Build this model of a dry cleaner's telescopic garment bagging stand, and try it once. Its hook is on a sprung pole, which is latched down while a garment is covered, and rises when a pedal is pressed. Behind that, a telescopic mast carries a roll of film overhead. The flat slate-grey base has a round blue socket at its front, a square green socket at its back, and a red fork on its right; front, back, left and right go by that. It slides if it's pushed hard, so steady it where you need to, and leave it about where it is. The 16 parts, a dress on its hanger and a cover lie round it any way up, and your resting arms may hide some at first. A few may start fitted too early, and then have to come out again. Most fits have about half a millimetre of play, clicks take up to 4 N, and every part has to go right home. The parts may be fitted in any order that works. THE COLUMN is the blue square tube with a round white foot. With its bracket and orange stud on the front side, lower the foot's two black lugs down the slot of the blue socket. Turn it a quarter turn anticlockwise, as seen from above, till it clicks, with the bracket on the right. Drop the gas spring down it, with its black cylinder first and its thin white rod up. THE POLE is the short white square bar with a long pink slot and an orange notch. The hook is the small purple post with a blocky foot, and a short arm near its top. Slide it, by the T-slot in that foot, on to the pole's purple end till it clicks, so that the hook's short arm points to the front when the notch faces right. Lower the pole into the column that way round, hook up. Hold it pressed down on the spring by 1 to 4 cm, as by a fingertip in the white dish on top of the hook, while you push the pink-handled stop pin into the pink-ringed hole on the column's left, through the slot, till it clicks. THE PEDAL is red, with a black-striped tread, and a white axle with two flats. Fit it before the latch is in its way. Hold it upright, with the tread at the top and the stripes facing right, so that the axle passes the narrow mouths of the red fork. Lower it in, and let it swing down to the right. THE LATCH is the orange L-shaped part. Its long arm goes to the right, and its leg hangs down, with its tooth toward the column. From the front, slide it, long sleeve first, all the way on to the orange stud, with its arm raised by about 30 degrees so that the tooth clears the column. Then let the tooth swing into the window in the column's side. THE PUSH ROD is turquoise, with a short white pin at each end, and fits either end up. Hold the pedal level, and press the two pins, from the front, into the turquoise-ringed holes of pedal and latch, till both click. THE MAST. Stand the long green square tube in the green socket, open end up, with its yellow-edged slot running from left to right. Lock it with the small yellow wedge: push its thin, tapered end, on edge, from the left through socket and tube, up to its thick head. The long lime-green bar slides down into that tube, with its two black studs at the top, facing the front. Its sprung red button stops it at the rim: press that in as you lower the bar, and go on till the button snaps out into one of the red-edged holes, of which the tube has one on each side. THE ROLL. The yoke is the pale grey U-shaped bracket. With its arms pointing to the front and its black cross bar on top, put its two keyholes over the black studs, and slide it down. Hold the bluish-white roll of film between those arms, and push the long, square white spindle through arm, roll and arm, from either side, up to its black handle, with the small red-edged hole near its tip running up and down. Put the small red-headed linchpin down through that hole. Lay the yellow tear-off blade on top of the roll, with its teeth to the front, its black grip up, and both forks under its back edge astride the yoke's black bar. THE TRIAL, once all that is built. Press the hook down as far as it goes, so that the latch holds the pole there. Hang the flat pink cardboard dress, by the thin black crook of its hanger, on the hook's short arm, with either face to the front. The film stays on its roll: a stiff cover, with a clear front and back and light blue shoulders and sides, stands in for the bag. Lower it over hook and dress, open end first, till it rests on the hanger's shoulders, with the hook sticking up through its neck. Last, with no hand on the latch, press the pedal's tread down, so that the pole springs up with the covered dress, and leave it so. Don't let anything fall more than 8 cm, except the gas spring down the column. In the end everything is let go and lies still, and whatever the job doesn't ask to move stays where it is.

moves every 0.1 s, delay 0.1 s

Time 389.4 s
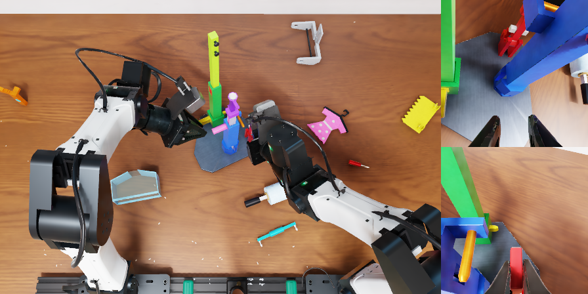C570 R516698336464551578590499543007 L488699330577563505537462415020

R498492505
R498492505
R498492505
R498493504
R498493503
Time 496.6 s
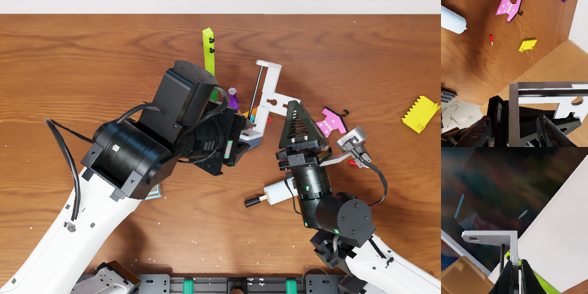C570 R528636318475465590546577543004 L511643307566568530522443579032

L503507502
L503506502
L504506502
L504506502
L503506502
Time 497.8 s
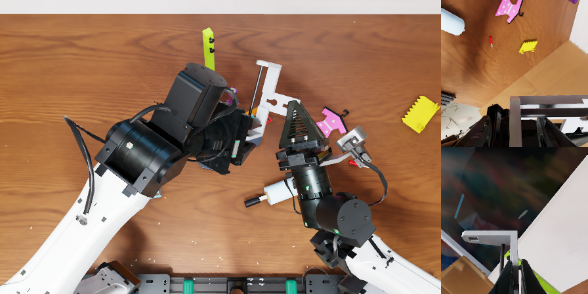C570 R528636318475465590546577543004 L513647308566569530522444580032

hold
L500500500500500500468
L500500500500500501468
L500500500500500500490
L500500500500500500495
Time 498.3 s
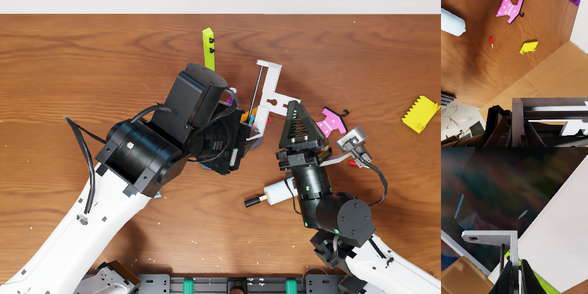C570 R528636318475465590546577543004 L513647308566569530522444580006

L501500500500500500495
L500500500500500500495
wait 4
R500500500500500500514
R500500500500500500512
R500500500500500500508
hold
hold
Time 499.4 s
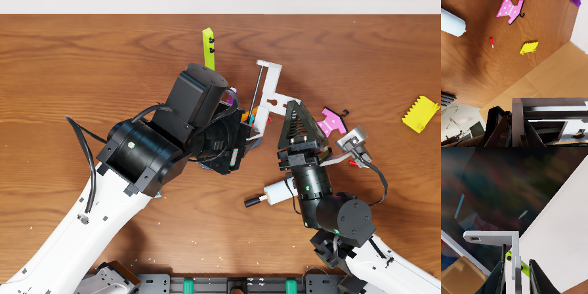C570 R528636318475465590546577543016 L513647308566569530522444580006

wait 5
R500501497 L500499500
R500502493 L501500500
R502506486
R505510480
R508512478
R509512478
R507510484499502498500
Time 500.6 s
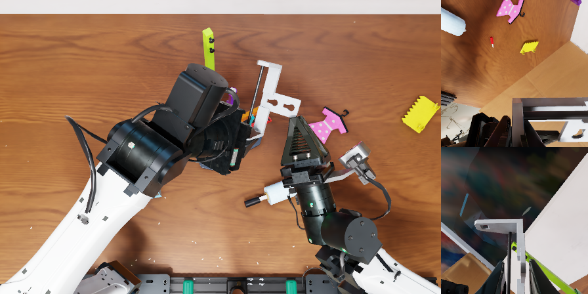C570 R529638311473464589543578545015 L513647308566569530522444580006

R506509489499503498500
R504508496498503498500
R502508499498503497500
R501506501498503497500 L499499501501500502495
R500506501498502497500 L497497502502500504495
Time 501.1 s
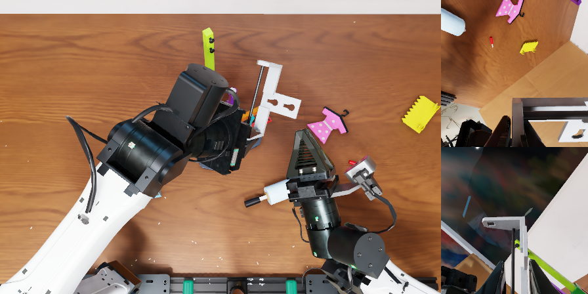C570 R531639307474463589543578545015 L513647308566569530522444580006

R500506501499502497500 L494492505505500510495
R499506502499502497500 L492485509508500515495
R500504501499501497500 L491476514514501518495
L488474517517501520495
L485476519517500523495
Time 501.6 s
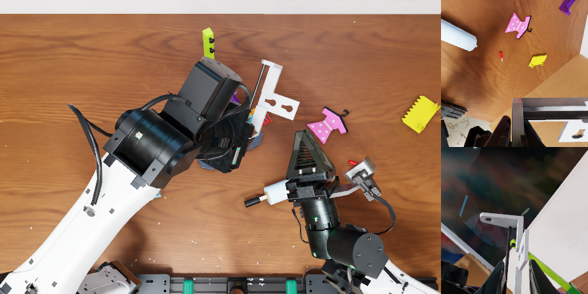C570 R531640307475464590545578544015 L511646309553578532531447579006

L484478520517500524495
L483479520518500524495
L482480520518500524495
L481480519517500525495
L481481520517500525495
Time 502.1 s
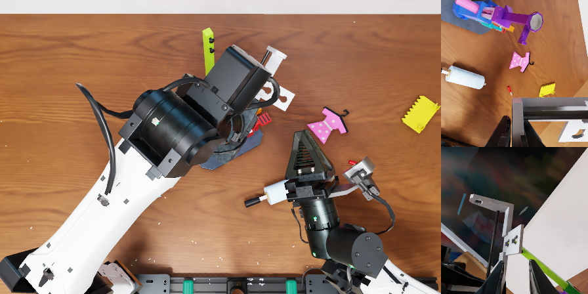C570 R531640307475465590546578543015 L507640313529585544548448570006

L481482520517500526495
L480482519517499526495
L479483518517499526495
L479483518517499526495
L478483517516499527495
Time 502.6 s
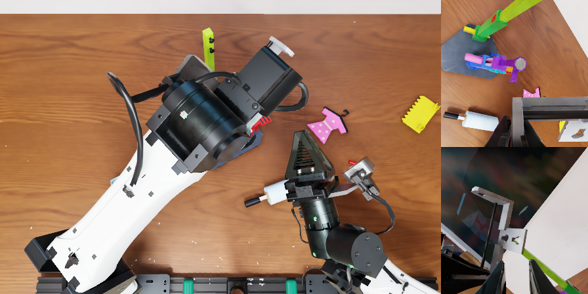C570 R531640307474465590546578543015 L502637319503582557565455562006

L479483517516499527495
L479484517516499527495
L478485517516499527495
L478488516515499529495
L479491515514499530495
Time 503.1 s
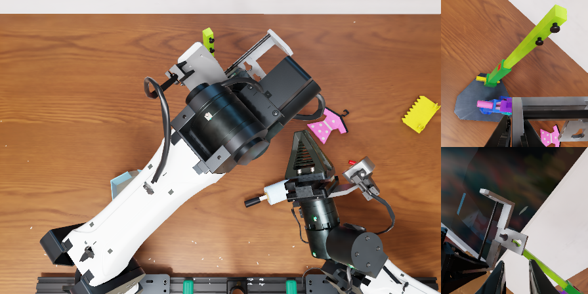C570 R531640307474465590546578543015 L497635324477567571578468555006

L479490514515499529495
L478489513515499529495
L475486510514498529495
L472481508515498528495
L473479508514498525495
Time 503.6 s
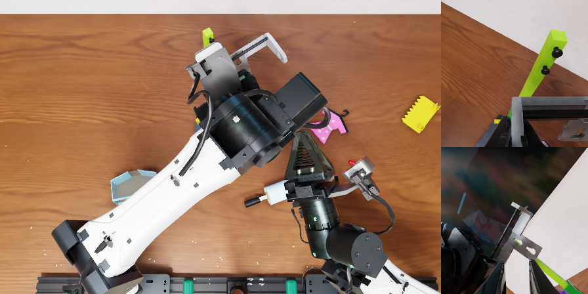C570 R531640307474465590546577544015 L493638331460546579585486551006

L473481506511498523495
L476482503508498519495
L477484503505497515495
L478485503503497511495
L479486505502497509495
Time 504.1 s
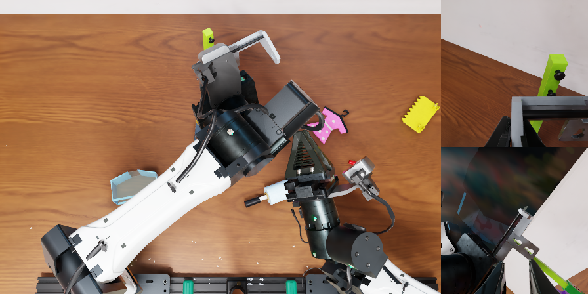C570 R531640307474465590546577544015 L490637334454530584587496549006

L481487504502497507495
L482488503502497506495
L483488503501497505495
L484488501501497504495
L485488500502497502495
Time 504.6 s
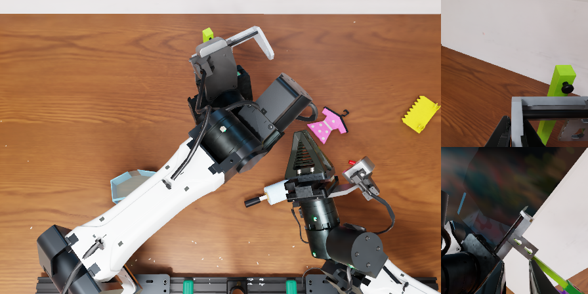C570 R531640307474465590546577544015 L488636336452528583587500550006

L488488499502498501495
L488488498502498501495
L487489498502498501495
L487489498502497501495
L490491498502498501495
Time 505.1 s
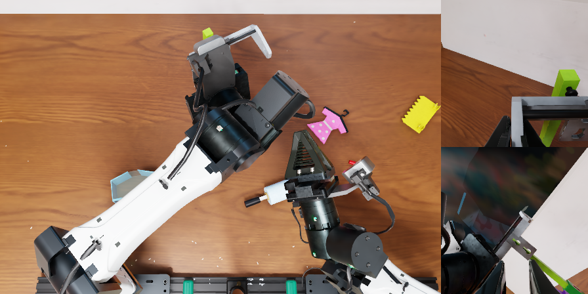C570 R531640307474465590546577544015 L487635336452527583587500550006

L494494498
L497497499
L498499500
hold
hold
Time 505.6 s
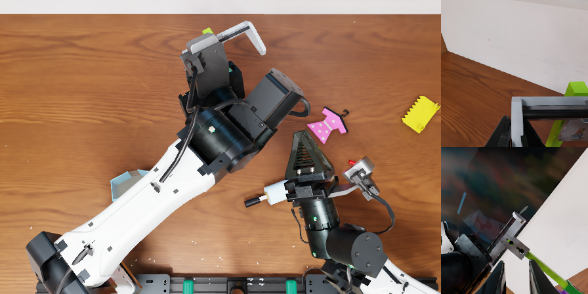C570 R531640307474465590546577544015 L484633336451526583586501551006

hold
hold
hold
L500500501
L500500502
